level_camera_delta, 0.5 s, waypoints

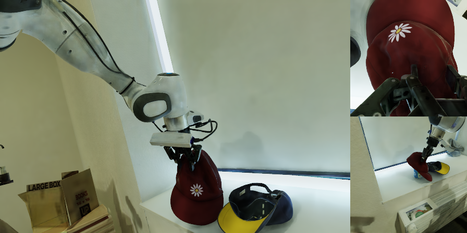R -4 174 733, -6 92 38, -87 -23 44, 44. Camera 354, 1 -2 100, 97 25 0

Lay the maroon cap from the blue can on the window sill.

R502422490500500501460
